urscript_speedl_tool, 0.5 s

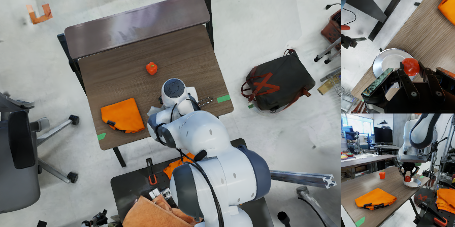R 17 1268 260, 2 100 0, -84 1 54, 38. Camera 1334, 0 98 19, 100 0 0

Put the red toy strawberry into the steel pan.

speedl(in_tool([-0.051, -0.052, 0.028, 0.00, 0.00, 0.00]), a=5)
rq_move(255)
